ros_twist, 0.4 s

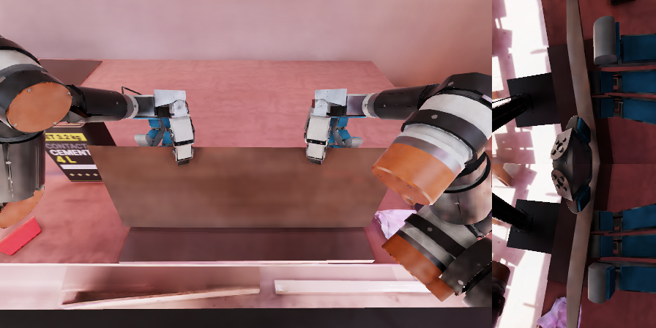R 491 -159 259, -50 8 -86, -78 39 48, 0, tips -96 -69 133, -82 -85 115, -55 -96 105, -24 -98 75. L 490 139 258, -49 -5 -87, 81 35 -48, 0, tips -97 71 132, -81 86 113, -53 97 105, -22 98 66. Base. Head 0 47. Camera 128 1 634, 68 -1 -73, -1 -100 1

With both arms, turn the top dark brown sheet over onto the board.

right_twist: {linear: {x: -0.010, y: 0.000, z: 0.003}, angular: {x: 0.00, y: 0.07, z: 0.00}}
right_gripper: {position: 0.000}
right_thumb: {thumb_x: 0.000, thumb_y: 0.000, thumb_z: 0.000}
right_index: {index_x: 0.000, index_y: 0.000, index_z: 0.000}
right_middle: {middle_x: 0.000, middle_y: 0.000, middle_z: 0.000}
right_ring: {ring_x: 0.000, ring_y: 0.000, ring_z: 0.000}
left_twist: {linear: {x: -0.010, y: 0.000, z: 0.003}, angular: {x: 0.00, y: 0.07, z: 0.00}}
left_gripper: {position: 0.000}
left_thumb: {thumb_x: 0.000, thumb_y: 0.000, thumb_z: 0.000}
left_index: {index_x: 0.000, index_y: 0.000, index_z: 0.000}
left_middle: {middle_x: 0.000, middle_y: 0.000, middle_z: 0.000}
left_ring: {ring_x: 0.000, ring_y: 0.000, ring_z: 0.000}
cmd_vel: {linear: {x: 0.000, y: 0.000}, angular: {z: 0.000}}
head: {pan: 0.00, tilt: 0.00}
